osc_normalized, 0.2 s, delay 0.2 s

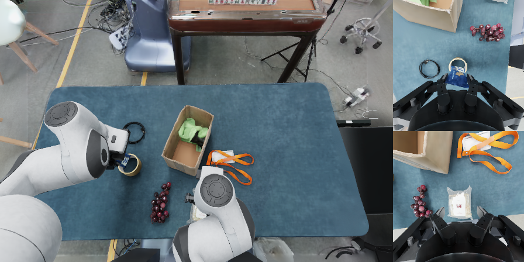R 295 -51 119, -2 3 -100, -10 -100 -2, 85. L 443 269 173, 0 -1 -100, -100 8 0, 50. Camera 250 -20 880, 39 1 -92, 3 -100 0

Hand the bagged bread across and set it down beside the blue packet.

[-0.008, 0.009, -0.033, -0.007, -0.011, 0.020, -1.00, 0.002, -0.002, -0.015, 0.000, 0.000, 0.000, -0.18]
